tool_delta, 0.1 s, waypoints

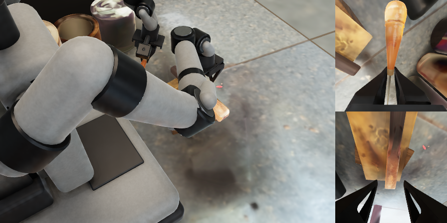R 117 770 689, 8 99 -8, 75 -1 66, 61. L -85 785 822, -20 97 -14, -97 -17 18, 16. Camera 947, -1 80 60, 100 1 0

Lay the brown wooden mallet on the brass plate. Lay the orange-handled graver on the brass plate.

R441476472501499490501 L507491499503502494484
